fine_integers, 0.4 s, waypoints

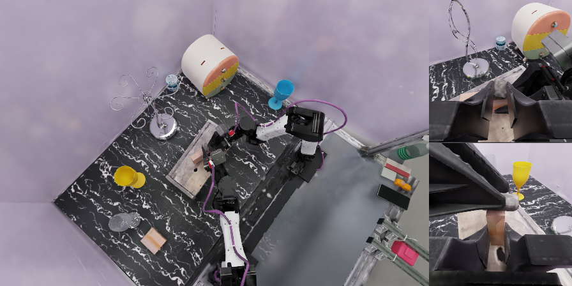R 360 4 168, 32 94 9, 95 -32 0, 21. L 360 2 238, 90 -44 1, -44 -90 0, 22. Camera 207 161 1056, 16 -23 -96, -79 -62 1
35975,400,16838,-13728,-9774,-14933,2074,35996,245,23774,19569,-4543,19707,2215

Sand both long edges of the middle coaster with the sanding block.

35975,397,16840,-13704,-9783,-14935,0,36312,1542,22000,20378,-4770,19569,0
